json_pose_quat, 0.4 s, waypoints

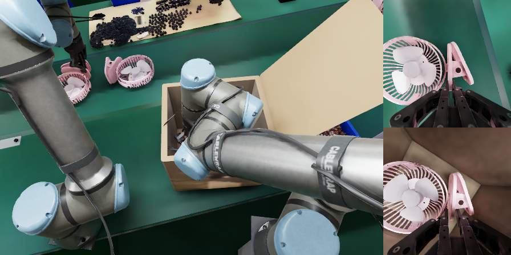R 271 -33 78, -7 7 -99, -65 75 10, 22. L 591 484 66, -2 15 -99, 100 8 0, 9. Camera -80 -115 761, 51 12 -85, 13 -99 -7
{"right": {"position": [0.271, -0.033, 0.078], "rotation": [0.021, 0.350, -0.935, -0.046], "gripper": 0.022}, "left": {"position": [0.591, 0.484, 0.066], "rotation": [0.056, -0.675, -0.734, -0.049], "gripper": 0.009}}

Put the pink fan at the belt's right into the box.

{"right": {"position": [0.272, -0.033, 0.132], "rotation": [0.022, 0.350, -0.935, -0.044], "gripper": 0.021}, "left": {"position": [0.589, 0.483, 0.106], "rotation": [0.056, -0.675, -0.734, -0.048], "gripper": 0.000}}
